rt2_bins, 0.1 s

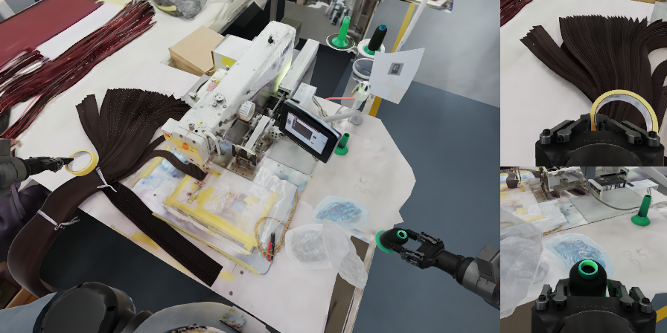R 497 -282 123, 34 68 -65, 90 -44 0, 52. L 235 767 126, 61 22 -76, 36 -93 1, 9. Camera 130 1 862, 44 24 -87, 47 -88 0

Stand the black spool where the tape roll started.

0 118 125 127 128 128 128 227 127 136 127 127 128 134 255
